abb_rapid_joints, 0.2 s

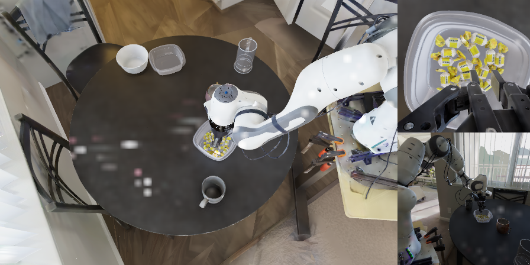R joints 30 40 -23 -104 22 141 11, 640 88 83, 1 -1 -100, 28 96 -1, 22. Camera 680 552 1053, 4 -46 -89, -100 -7 -1
MoveAbsJ [29.7,39.8,-23.0,-104.3,22.0,140.6,11.5], vmax, fine, tool0;
g_MoveTo 21.5;

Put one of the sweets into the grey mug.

MoveAbsJ [28.2,40.4,-20.9,-106.1,24.0,143.6,8.4], vmax, fine, tool0;
g_MoveTo 21.4;
